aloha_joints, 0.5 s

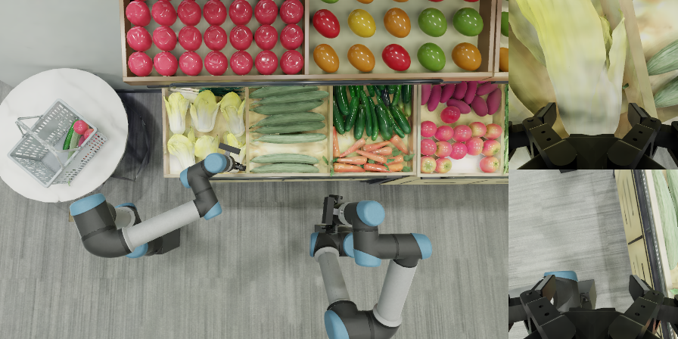R joints -180 -128 92 -52 -75 -80, 147 -323 489, -3 26 -96, 98 -16 -8, 85. L joints -245 -82 95 -116 -87 -45, 385 50 277, 15 -17 -97, -34 -93 11, 85. Camera 162 -51 1651, 14 0 -99, 0 -100 0
[-4.278, -1.424, 1.664, -2.026, -1.513, -0.790, 1.00, -3.136, -2.232, 1.609, -0.912, -1.301, -1.404, 1.00]

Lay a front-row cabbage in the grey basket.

[-4.276, -1.415, 1.672, -2.040, -1.513, -0.788, 1.00, -3.136, -2.232, 1.609, -0.912, -1.301, -1.404, 1.00]
